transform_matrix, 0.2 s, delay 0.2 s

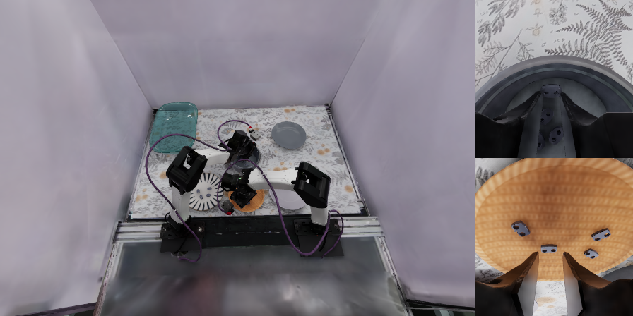R 155 1 27, 2 4 -100, 73 69 4, 27. L 390 -22 45, 51 -58 -64, -75 -66 0, 20. Camera -179 38 941, 51 1 -86, -2 -100 -2
right matrix: -0.687 0.727 0.016 0.155 0.727 0.686 0.041 0.001 0.019 0.040 -0.999 0.027; gripper: 0.027
left matrix: 0.420 -0.751 0.510 0.390 -0.482 -0.660 -0.576 -0.022 0.769 -0.004 -0.639 0.045; gripper: 0.020

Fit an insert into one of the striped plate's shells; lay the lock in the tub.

right matrix: -0.691 0.723 0.019 0.157 0.723 0.690 0.032 0.002 0.010 0.036 -0.999 0.037
left matrix: 0.438 -0.761 0.479 0.383 -0.501 -0.649 -0.573 -0.018 0.747 0.011 -0.665 0.027; gripper: 0.000
